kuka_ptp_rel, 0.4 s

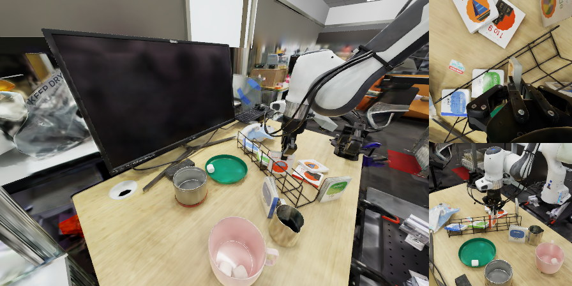R joints 10 7 -12 -141 1 149 -34, 479 -18 109, -1 -3 -100, -50 87 -2, 14. Camera 356 515 444, 58 -63 -51, -73 -68 1

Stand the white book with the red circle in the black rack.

PTP_REL {A1 -0.21, A2 1.39, A3 -0.02, A4 1.02, A5 0.58, A6 0.32, A7 -0.70}
GRIP(0.4)
